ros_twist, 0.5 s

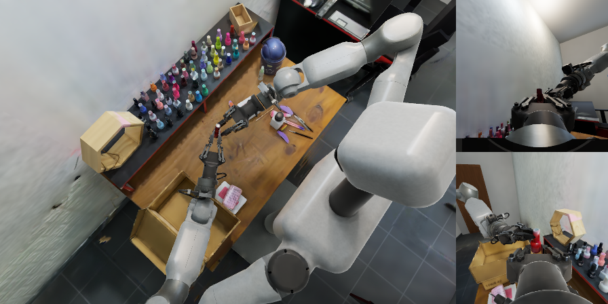R 428 -9 377, 30 89 -33, 94 -34 -4, 28. L 425 -8 413, 48 -85 23, -85 -51 -10, 16. Camera 172 245 1330, 18 -22 -96, -77 -63 0

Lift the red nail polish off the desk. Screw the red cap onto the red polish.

right_twist: {linear: {x: -0.006, y: -0.001, z: 0.003}, angular: {x: -0.01, y: -0.04, z: 0.28}}
right_gripper: {position: 0.014}
left_twist: {linear: {x: -0.003, y: 0.000, z: -0.001}, angular: {x: 0.00, y: 0.05, z: -0.28}}
left_gripper: {position: 0.000}
